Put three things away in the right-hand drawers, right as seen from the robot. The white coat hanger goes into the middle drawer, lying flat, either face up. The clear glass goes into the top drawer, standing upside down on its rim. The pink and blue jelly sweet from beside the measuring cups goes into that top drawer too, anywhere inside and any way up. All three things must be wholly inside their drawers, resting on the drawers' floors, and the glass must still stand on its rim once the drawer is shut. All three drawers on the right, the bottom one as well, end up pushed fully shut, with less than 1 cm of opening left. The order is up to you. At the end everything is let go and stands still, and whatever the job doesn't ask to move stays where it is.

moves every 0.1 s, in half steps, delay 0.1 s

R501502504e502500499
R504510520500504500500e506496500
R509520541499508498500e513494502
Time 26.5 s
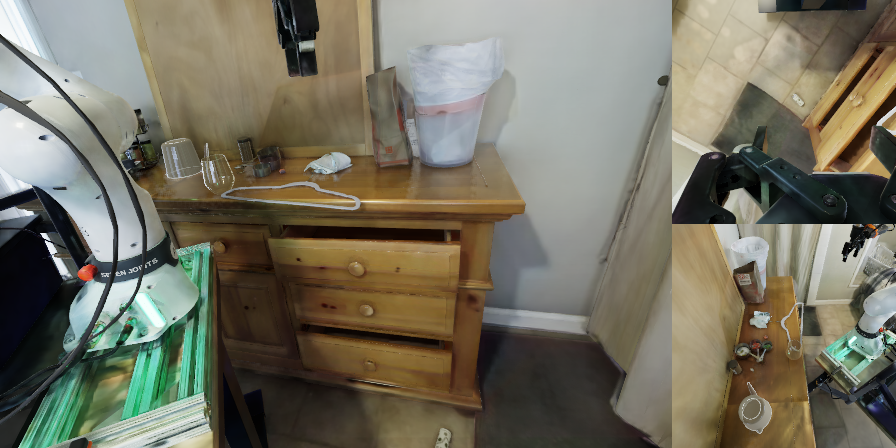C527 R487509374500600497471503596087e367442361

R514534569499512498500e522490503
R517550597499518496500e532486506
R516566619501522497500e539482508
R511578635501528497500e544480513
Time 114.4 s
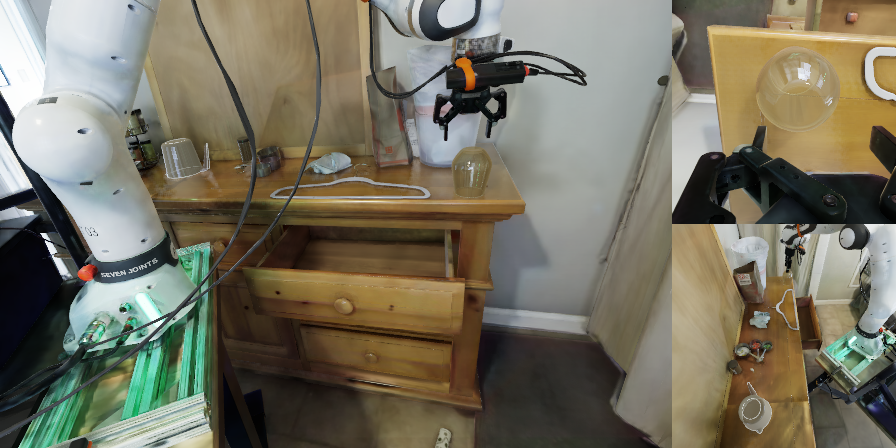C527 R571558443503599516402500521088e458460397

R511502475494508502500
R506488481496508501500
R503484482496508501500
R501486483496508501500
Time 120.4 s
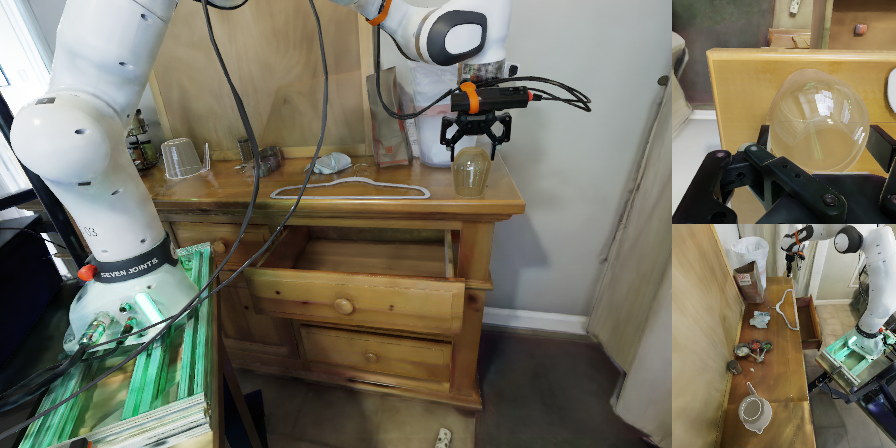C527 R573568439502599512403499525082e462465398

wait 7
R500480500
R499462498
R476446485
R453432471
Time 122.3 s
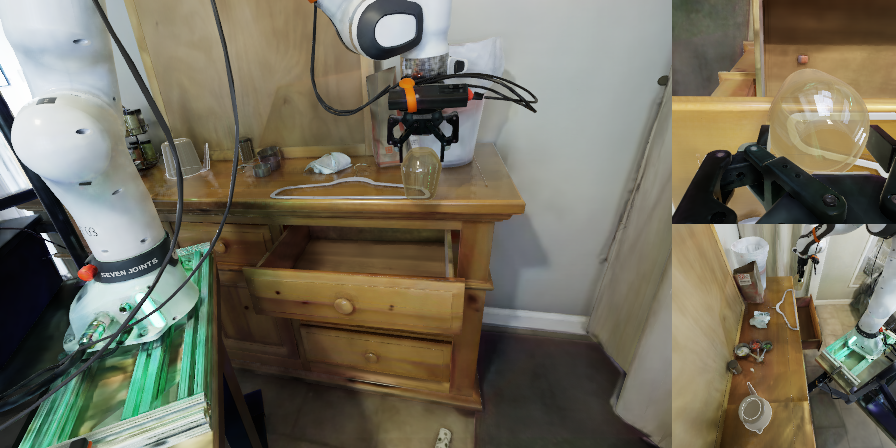C527 R537562427501599513403497524082e437442385

R351562456496524495490
R380596468496534495490
R413626480496538495490
R439644488497538497490
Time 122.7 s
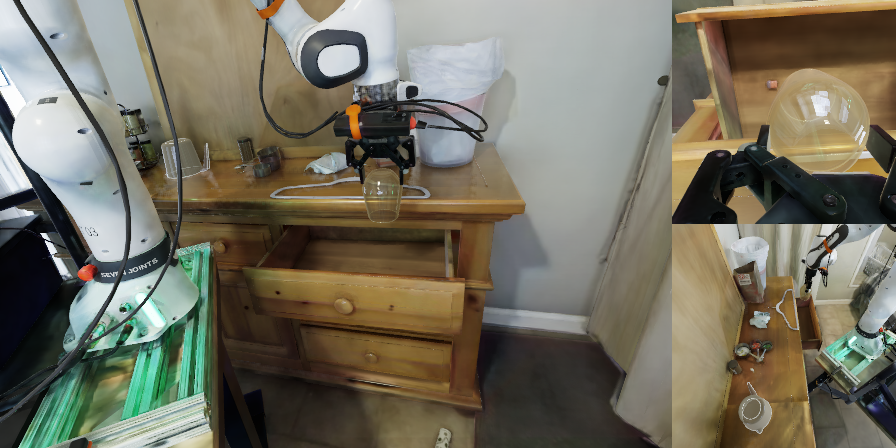C527 R516572421503599513406498534082e427437381

R465648497499532498490
R484650503499524498490
R502648506497516499490
R510648505497508499490
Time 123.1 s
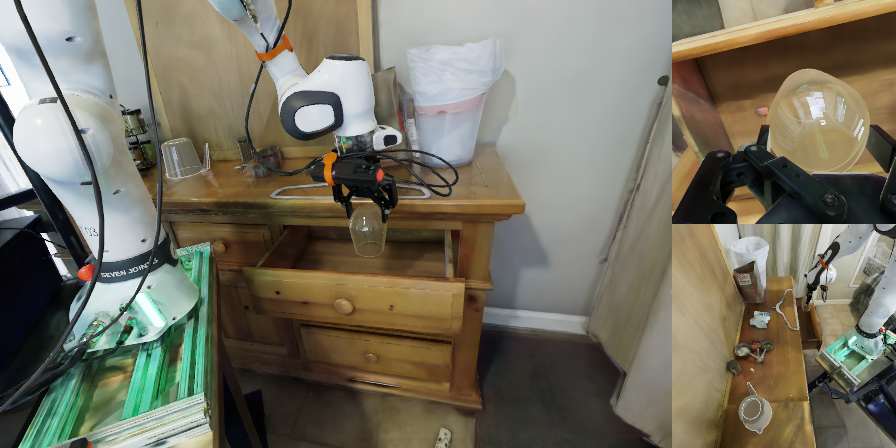C527 R508593420505599512412499547082e436442386

R518640503
R524634503
R527610506
R526590508
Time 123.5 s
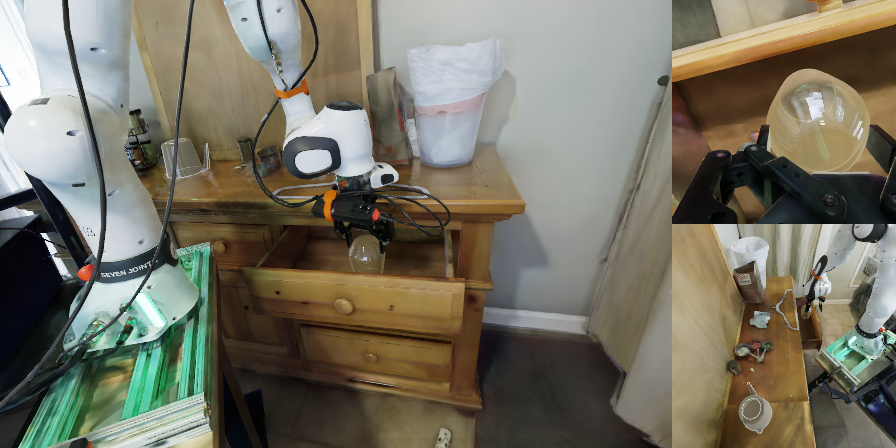C527 R506612419505599510413500549082e451452393

R524566509
R522552510
R520540510
R518534509
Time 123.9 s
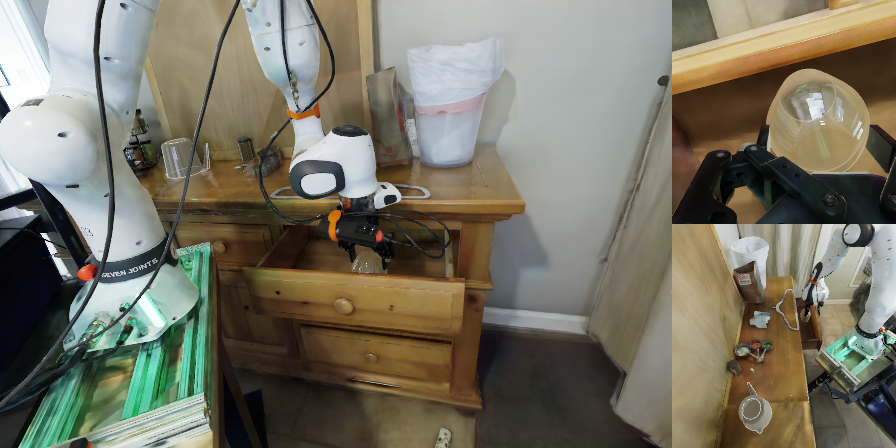C527 R507623419505599510413500549082e460460394

R517528507
R516524505
R516520505
R514518504
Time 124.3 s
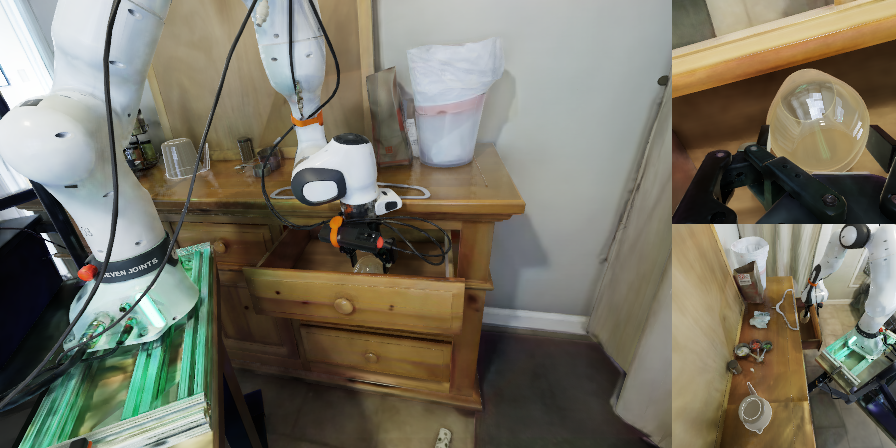C527 R508626420505599510413499549082e463463394

R514516504
R514516504
R514512504
R514510504
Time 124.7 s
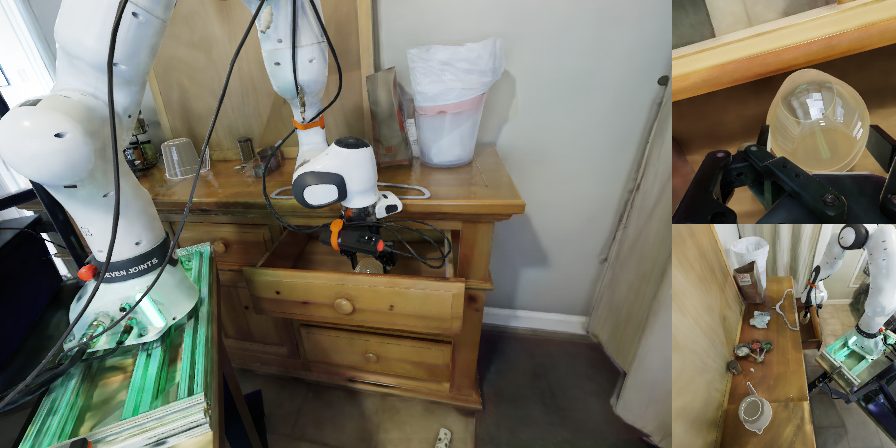C527 R508628420505599510413499550082e464465394

R514506504
R512504504
R512504504
R512504504
R511504503
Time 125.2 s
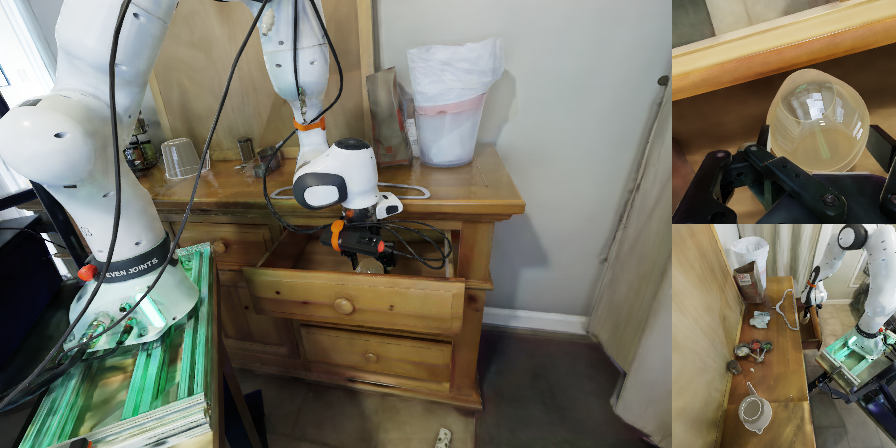C527 R508628420506599510413500550082e464465394

R507504502
R504504501
hold
hold
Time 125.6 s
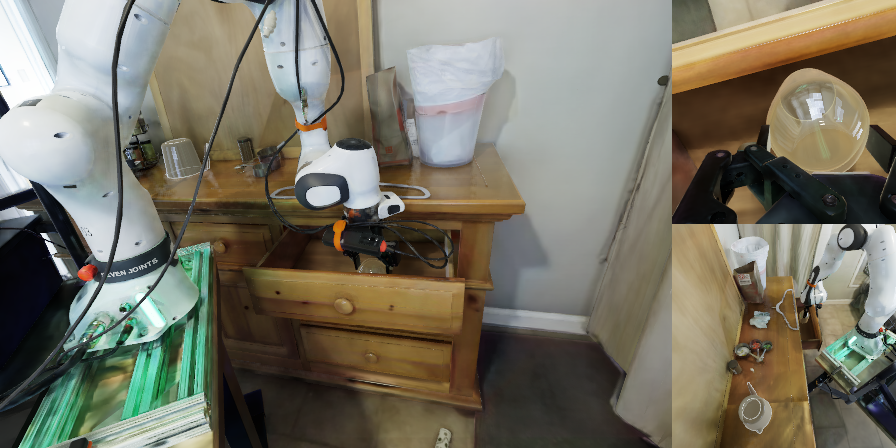C527 R510629420506599511413500549082e465466394

hold
hold
R497504499
R497504499
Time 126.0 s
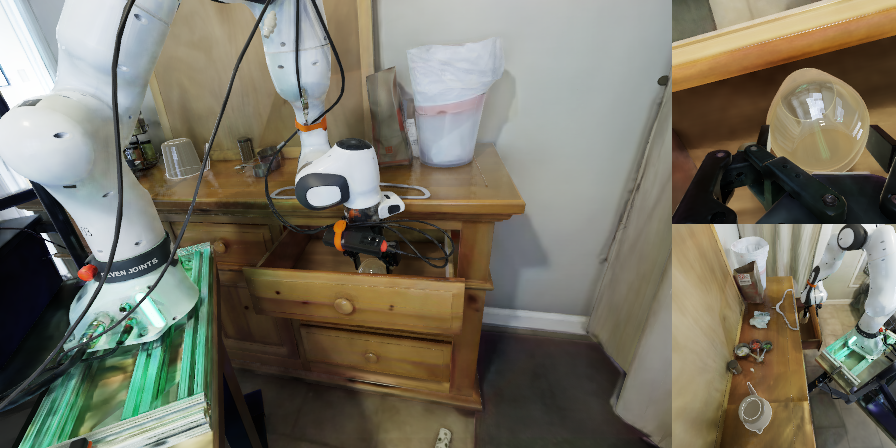C527 R510629420506599511413500549082e465466394

R497502499
R497500499501500502514
R497498499501500502505
R497498499501500502505
R497496499
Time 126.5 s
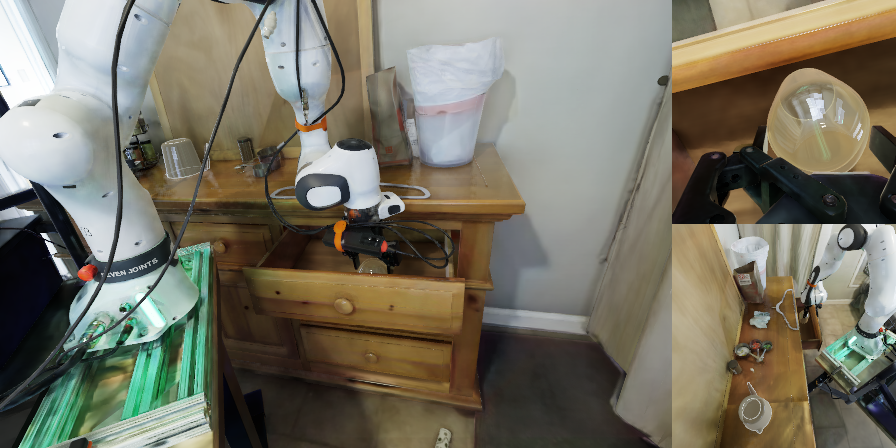C527 R510629420506599511413500549087e465466394

R499472503
R499450504
R499422504
R495396504
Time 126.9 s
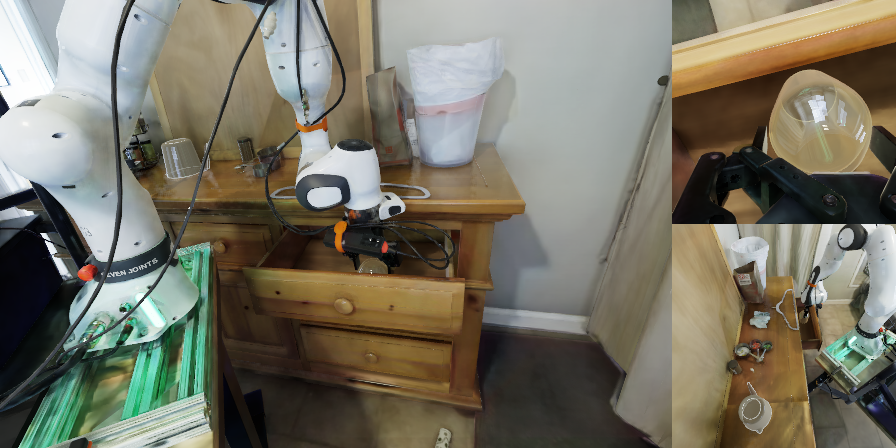C527 R510628420507599511413500549088e464465393

R489368497
R480350492
R470360461507500508500
R464378434515496512500
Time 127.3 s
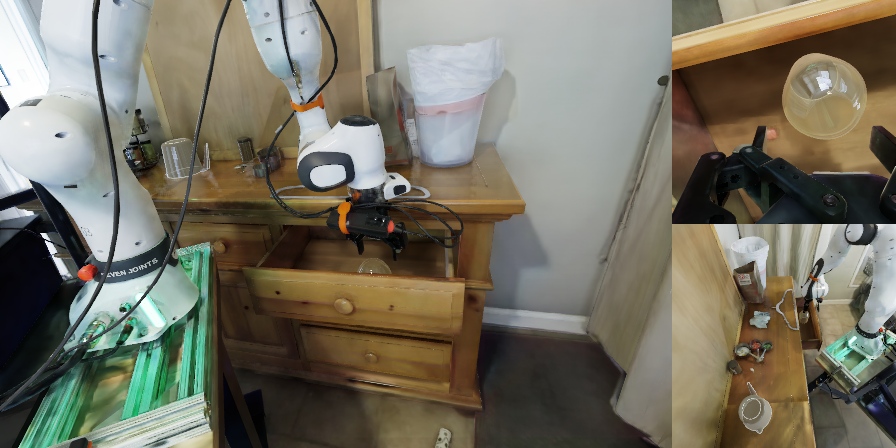C527 R513615420507599512412500548088e457457390

R457418383525492519500
R457450344533486523500
R460482334540484525500
R464502347544484524500
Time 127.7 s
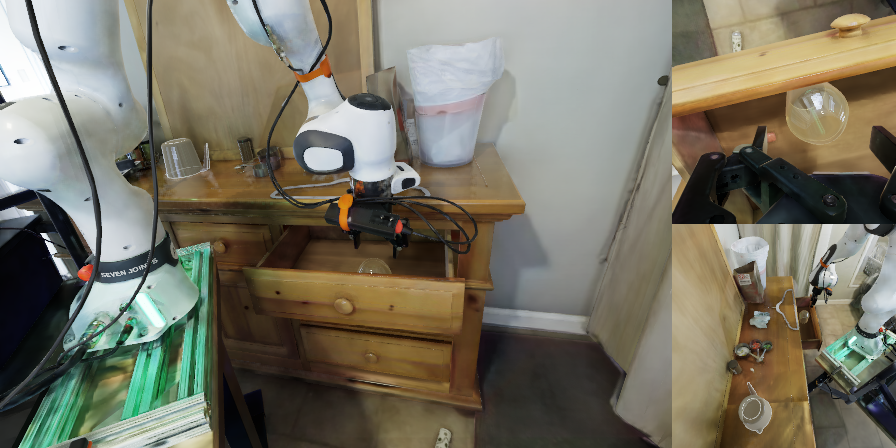C527 R510605403498597523411488543088e450448375

R474542403551486519500
R488578458556490515500
R501622510561494512500
R509654539564498510500
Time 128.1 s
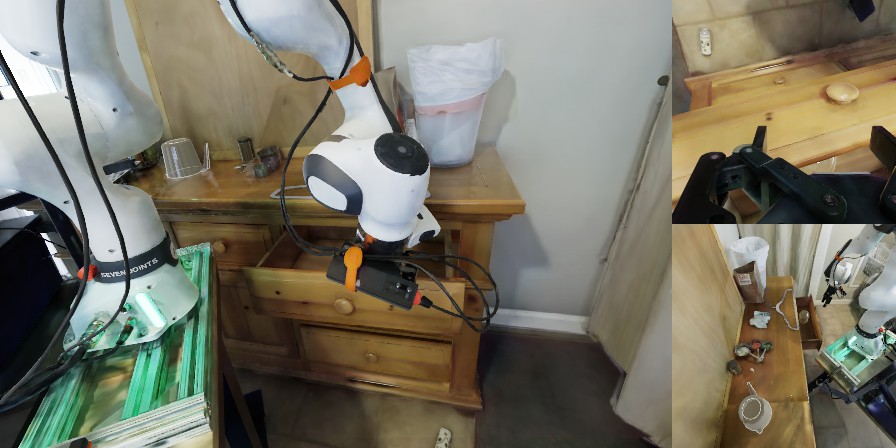C527 R505611382486590542410471533088e454454356

R517650560558502508500
R524634568551504507500
R531588576535504503500
R538548582523504501500
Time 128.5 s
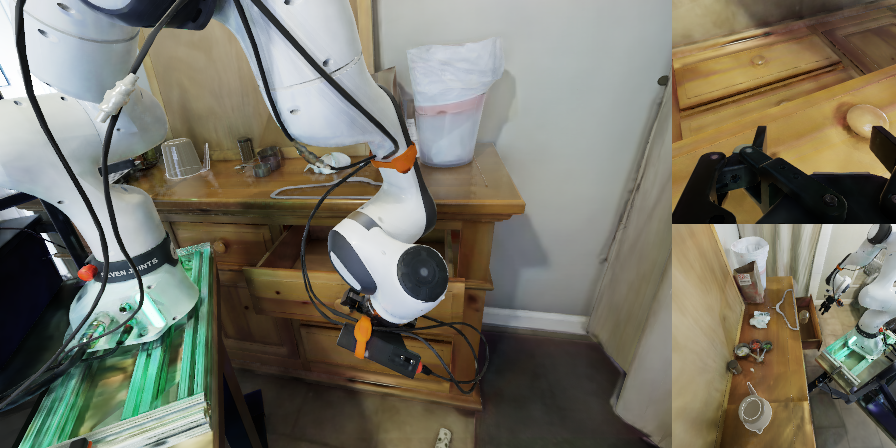C527 R504634386482576562412459525088e468475341

R536510577514502498500
R533490567508500497500
R526484561
R523486562
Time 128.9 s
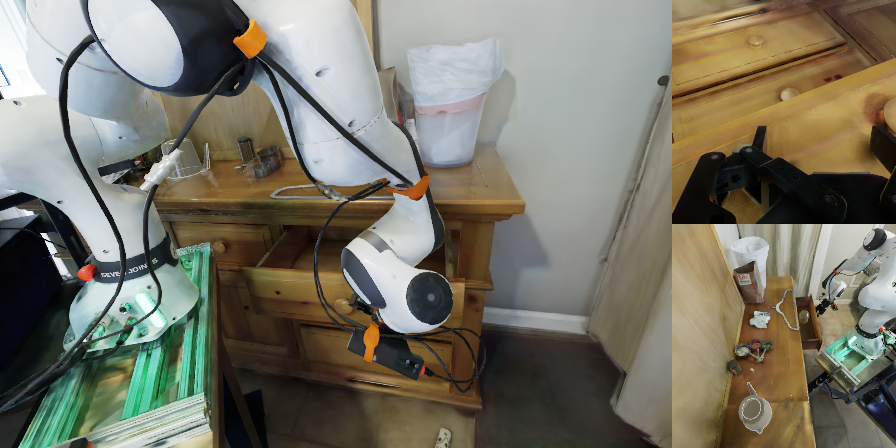C527 R508639395482572567412458522088e472486339

R524486587503502501500
R529486613504504501500
R536486642507504502500
R540488660509504501500
